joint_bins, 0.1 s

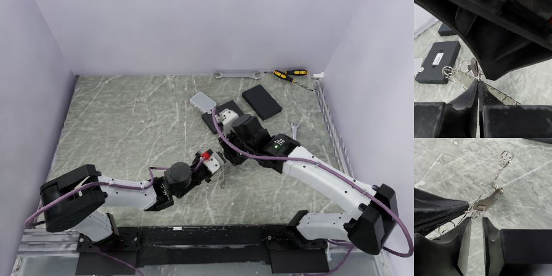R joints 45 70 58 -35 2 2, 232 -81 180, 50 45 -74, 67 -74 0, 14. L joints -65 86 30 52 -17 13, 227 -53 170, 66 -75 -6, -74 -63 -24, 2. Camera -178 11 957, 52 -3 -86, -2 -100 2

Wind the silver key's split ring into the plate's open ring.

128 128 128 128 128 128 40 128 127 128 127 128 128 0
